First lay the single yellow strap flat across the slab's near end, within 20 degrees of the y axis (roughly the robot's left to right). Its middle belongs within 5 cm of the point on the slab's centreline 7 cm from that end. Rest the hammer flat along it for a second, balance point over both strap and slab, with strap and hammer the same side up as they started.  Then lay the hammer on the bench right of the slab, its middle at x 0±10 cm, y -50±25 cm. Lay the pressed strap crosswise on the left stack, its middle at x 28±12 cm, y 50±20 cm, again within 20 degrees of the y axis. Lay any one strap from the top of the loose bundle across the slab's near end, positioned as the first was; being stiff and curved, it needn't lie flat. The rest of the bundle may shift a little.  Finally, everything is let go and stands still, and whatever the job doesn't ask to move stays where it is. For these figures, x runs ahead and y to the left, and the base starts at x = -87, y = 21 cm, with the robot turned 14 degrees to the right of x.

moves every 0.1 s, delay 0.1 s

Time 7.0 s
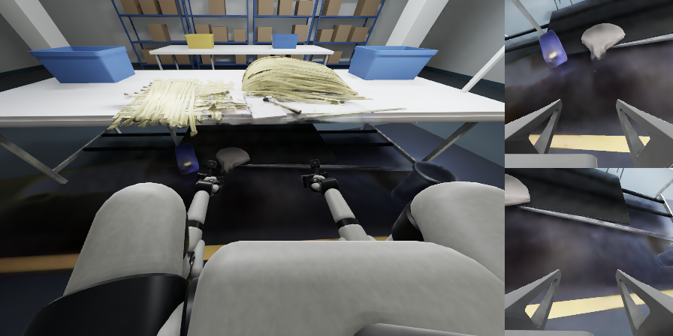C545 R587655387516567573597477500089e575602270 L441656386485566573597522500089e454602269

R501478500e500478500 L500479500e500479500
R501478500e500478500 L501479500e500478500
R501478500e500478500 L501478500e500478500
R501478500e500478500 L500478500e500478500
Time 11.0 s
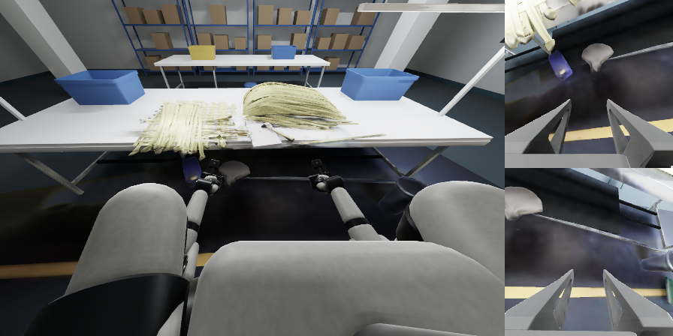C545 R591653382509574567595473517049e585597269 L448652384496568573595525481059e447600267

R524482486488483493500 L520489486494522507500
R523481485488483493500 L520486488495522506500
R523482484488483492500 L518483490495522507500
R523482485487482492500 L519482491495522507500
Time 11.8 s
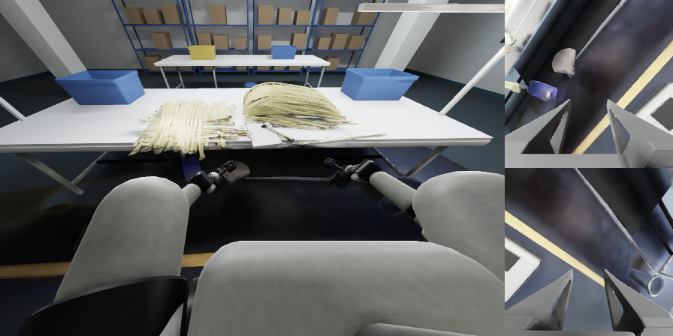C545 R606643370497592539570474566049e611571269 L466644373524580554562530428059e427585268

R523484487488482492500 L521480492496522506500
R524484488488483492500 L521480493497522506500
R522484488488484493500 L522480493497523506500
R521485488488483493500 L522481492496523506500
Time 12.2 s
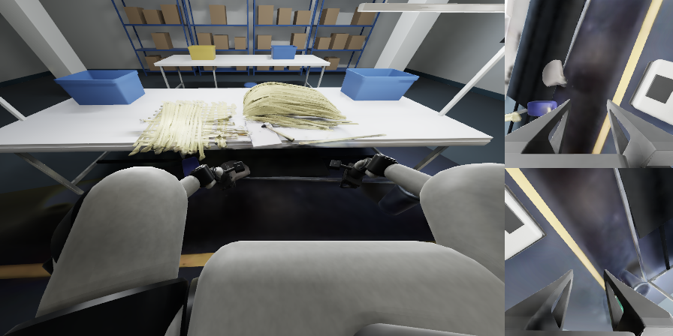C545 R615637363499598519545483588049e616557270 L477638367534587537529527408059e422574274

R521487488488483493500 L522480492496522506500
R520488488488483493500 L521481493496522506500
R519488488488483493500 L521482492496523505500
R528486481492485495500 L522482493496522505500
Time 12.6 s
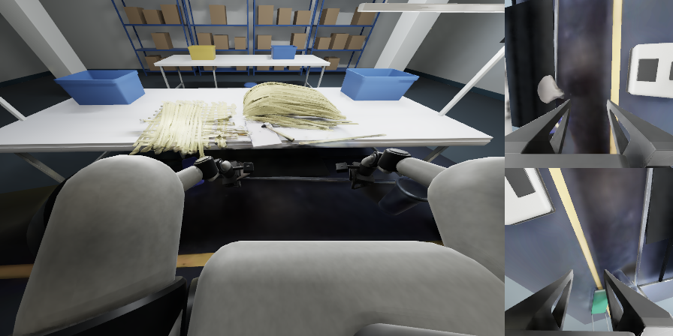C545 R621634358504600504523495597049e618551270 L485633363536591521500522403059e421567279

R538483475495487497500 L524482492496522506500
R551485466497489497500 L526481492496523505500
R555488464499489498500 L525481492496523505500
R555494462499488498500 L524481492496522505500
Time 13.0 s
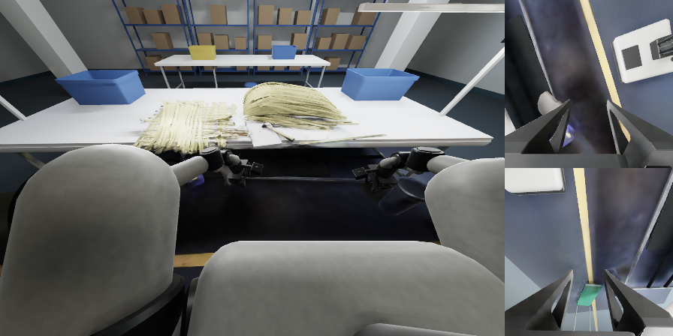C545 R636629348508600499502501600049e621541266 L494627358532595503467514406059e424562285

R553497464500487499500 L526482491496523505500
R539499472500490499500 L525483492497522505500
R529499479499493499500 L523484492497521505500
R512498491499495500500 L518487495497516504500
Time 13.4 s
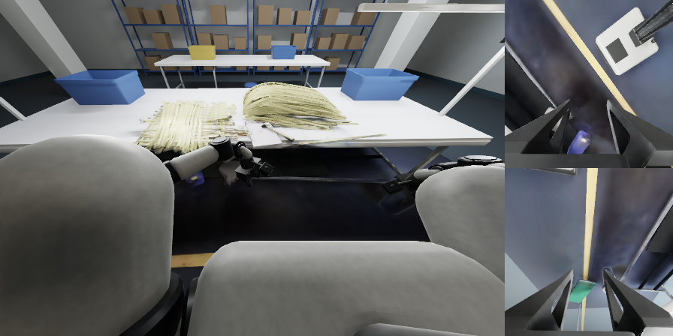C545 R654628335508600501487501599049e622534262 L503622353524596487439504421059e429559292

R506499497 L513489497498511502500e511483514
L506494499500505501500e505483509
L503494503
L501496504
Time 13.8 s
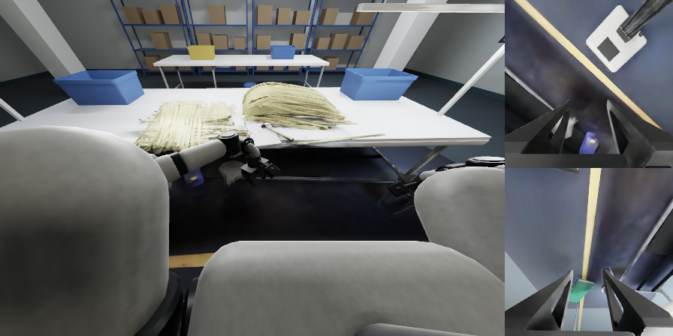C545 R656628333508600500485501599049e622534262 L507620351518597481429500429059e433556296

L502497502
L502497502
L501497502
L500498501
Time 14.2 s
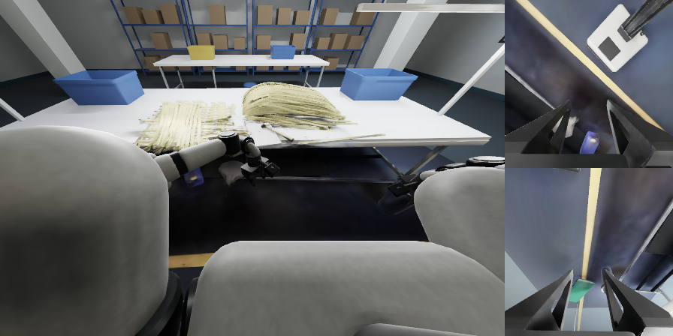C545 R657628333509600500484501599049e622534262 L507620351518597482429500429059e433555296

hold
B505499501
B510497501
B514496501
B517495500
B518495500
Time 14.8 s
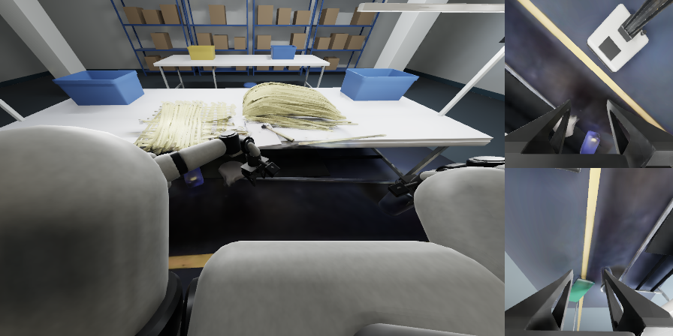C545 R657628333509600500484501599049e622534262 L507619351519597482429501429059e433555296

B518495500
B518495500
B518495500
B518495500
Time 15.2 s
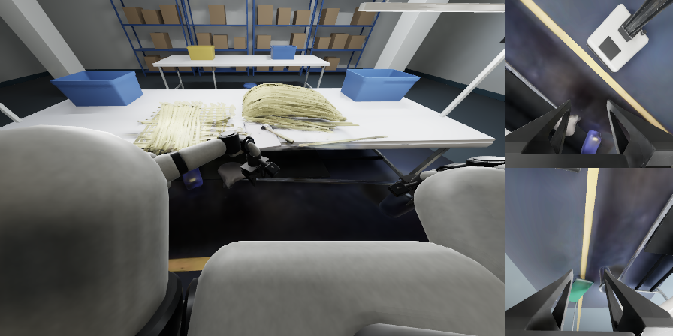C545 R657628333509600500484501599049e622534262 L507619351519597482429501429059e433555296

B518495500
B518495500
B518495500
B518495500
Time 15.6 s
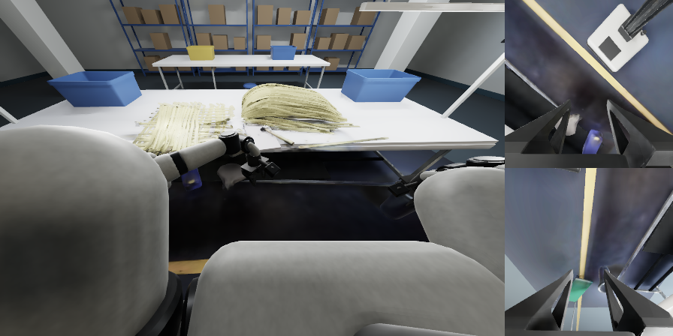C545 R657628333509600500484501599049e622534262 L507619351519597482429501429059e433555296

B518494500
B518494500
B518494500
B519495500
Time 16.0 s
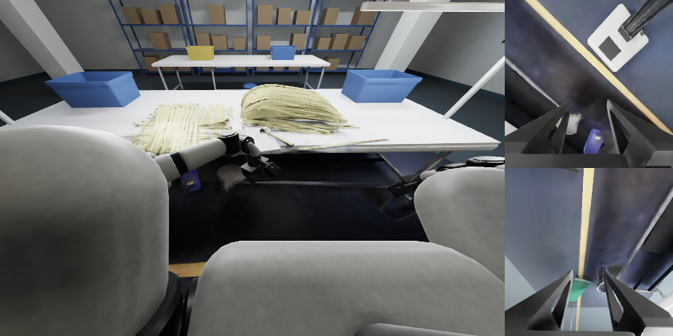C545 R657628333509600500484501599049e622534262 L507619351519597482429501429059e433555296

B519495500
B519495500
B518495500
B518495500
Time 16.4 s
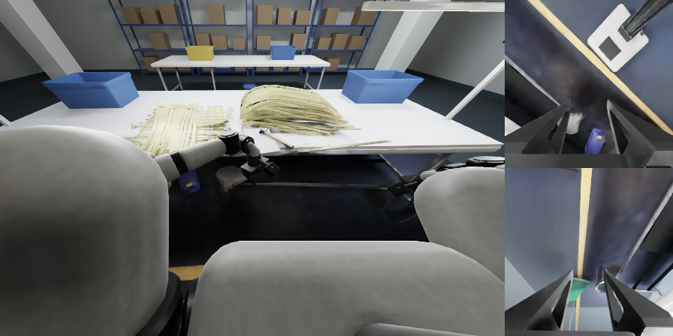C545 R657628333509600500484501599049e622534262 L507619351519597482429501429059e433555296

B518495500
B518495500
B518494500
B518494500
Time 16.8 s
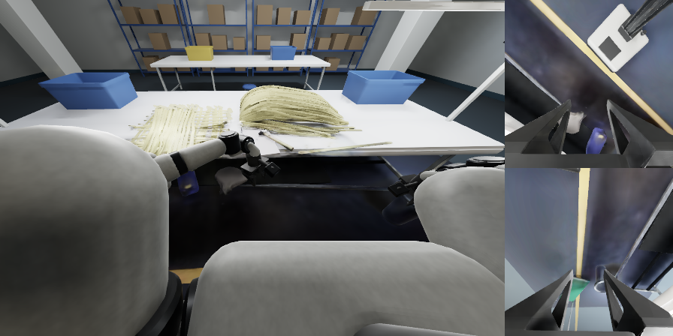C545 R657628333509600500484501599049e622534262 L507619351519597482429501429059e433555296

B518494500
B518495500
B518495500
B518495500
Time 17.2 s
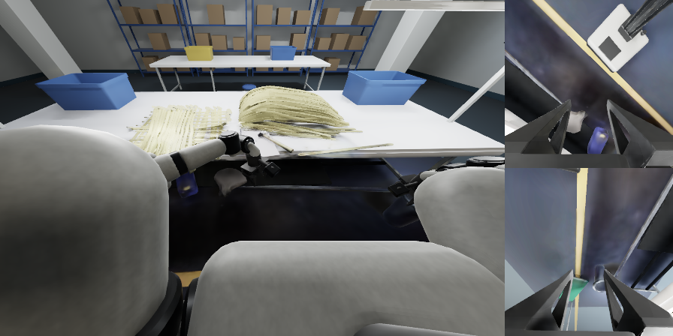C545 R657628333509600500484501599049e622534262 L507619351519597482429501429059e433555296

B518495500
B518495500
B518495500
B518495500
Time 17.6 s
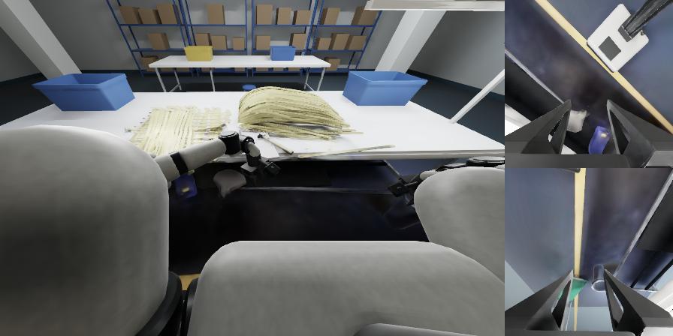C545 R657628333509600500484501599049e622534262 L507619351519597482429501429059e433555296

B518495500
B518495500
B518494500
B518494500
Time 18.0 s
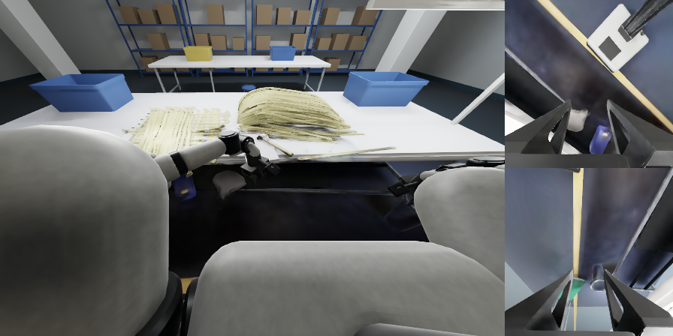C545 R657628333509600500484501599049e622534262 L507619351519597482429501429059e433555296

B519494500
B519495500
B519495500
B518495500
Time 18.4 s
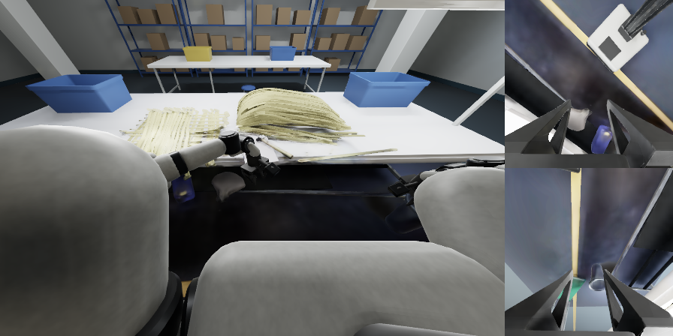C545 R657628333509600500484501599049e622534262 L507619351519597482429501429059e433555296

B518495500
B518495501
B518495500
B518495500
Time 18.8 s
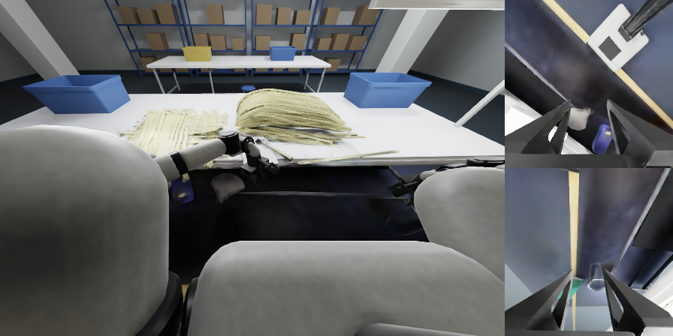C545 R657628333509600500484501599049e622534262 L507619351519597482429501429059e433555296

B518495500
B518494500
B518494500
B518494500
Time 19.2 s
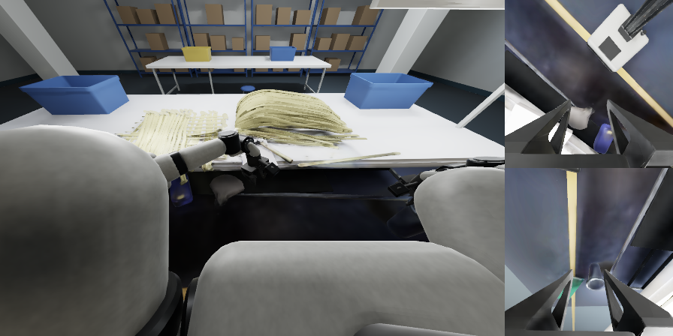C545 R657628333509600500484501599049e622534262 L507619351519597482429501429059e433555296

B518495500
B518495500
B518495500
B518495500
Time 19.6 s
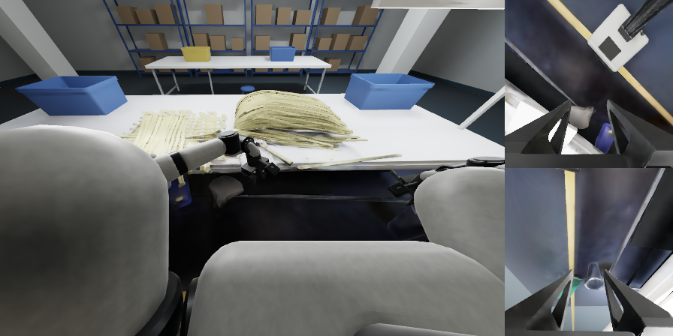C545 R657628333509600500484501599049e622534262 L507619351519597482429501429059e433555296

B518495500
B518495500
B518495500
B518494500
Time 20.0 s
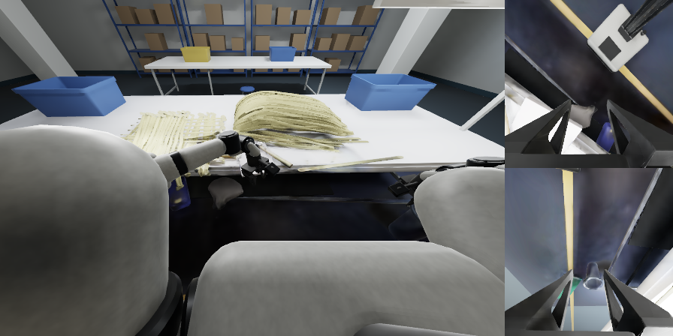C545 R657628333509600500484501599049e622534262 L507619351519597482429501429059e433555296

B518494500
B519494500
B519495500
B519495500
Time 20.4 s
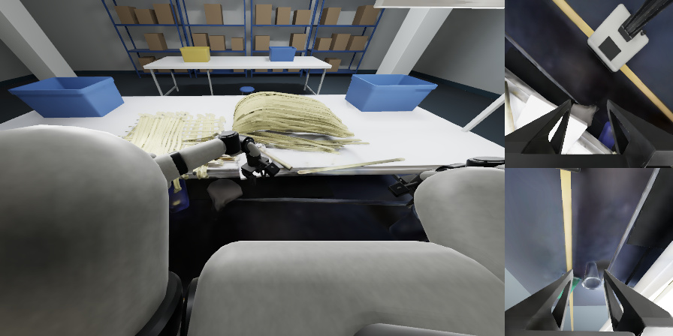C545 R657628333509600500484501599049e622534262 L507619351519597482429501429059e433555296

B518495500
B518495500
B518495500
B518495500
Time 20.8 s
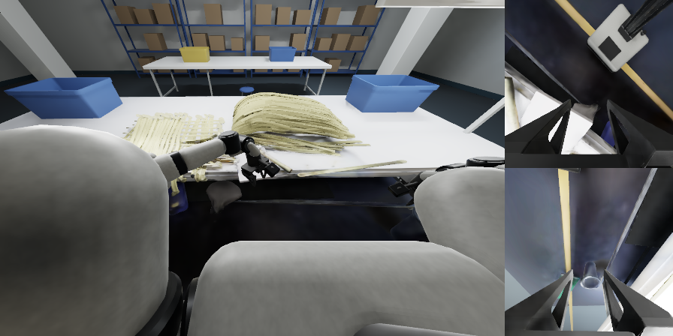C545 R657628333509600500484501599049e622534262 L507619351519597482429501429059e433555296

B518495500
B518495500
B518495500
B518494500
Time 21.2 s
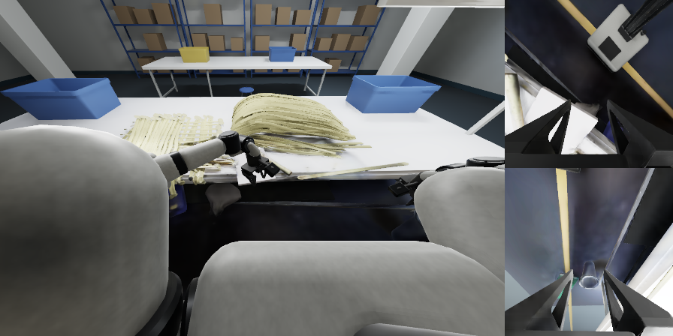C545 R657628333509600500484501599049e622534262 L507619351519597482429501429059e433555296

B518494500
B518494500
B518495500
B518495500
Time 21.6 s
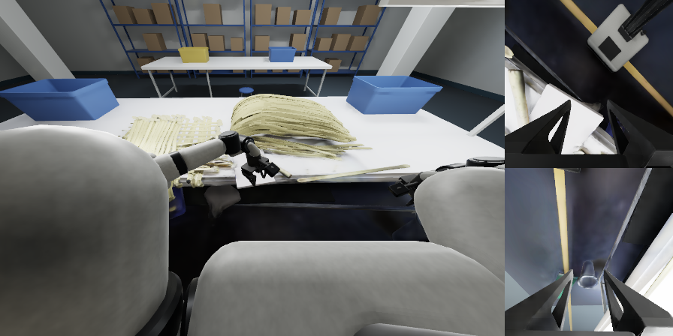C545 R657628333509600500484501599049e622534262 L507619351519597482429501429059e433555296

B518495500
B518495500
B518495500
B518495500
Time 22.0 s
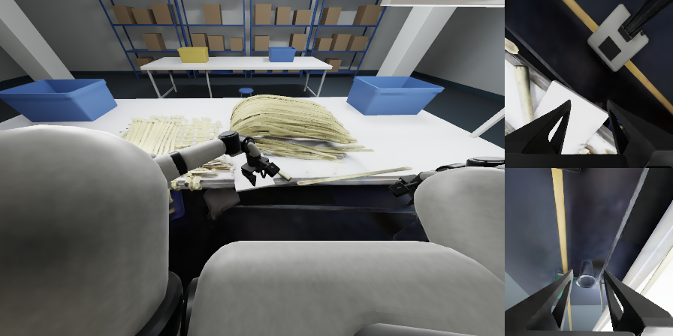C545 R657628333509600500484501599049e622534262 L507619351519597482429501429059e433555296

B518495500
B519495500
B519494500
B519494500
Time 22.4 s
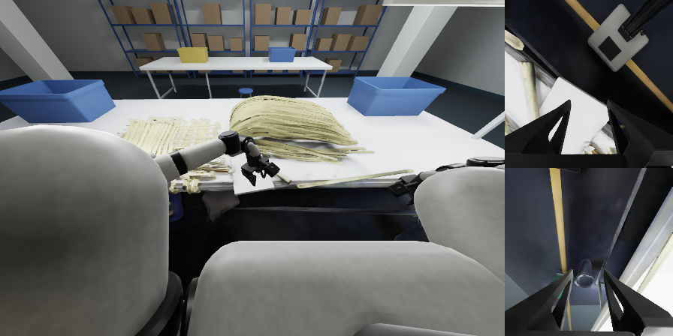C545 R657628333509600500484501599049e622534262 L507619351519597482429501429059e433555296

B518494500
B518495500
B518495500
B518495500
